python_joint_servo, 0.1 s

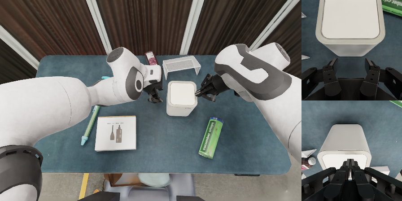R joints -7 8 1 -125 35 124 17, 539 -220 204, 1 48 -88, -100 2 0, 2. L joints 12 24 -35 -119 -25 147 45, 554 -46 149, -1 -48 -88, -100 1 1, 54. Camera 219 -26 864, 39 3 -92, 4 -100 -1
right.servo_j([-0.126, 0.139, 0.009, -2.180, 0.617, 2.164, 0.290])
right.gripper.move(0.002)
left.servo_j([0.204, 0.426, -0.614, -2.080, -0.432, 2.564, 0.793])
left.gripper.move(0.054)

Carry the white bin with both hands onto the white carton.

right.servo_j([-0.156, 0.172, -0.016, -2.135, 0.595, 2.127, 0.255])
right.gripper.move(0.000)
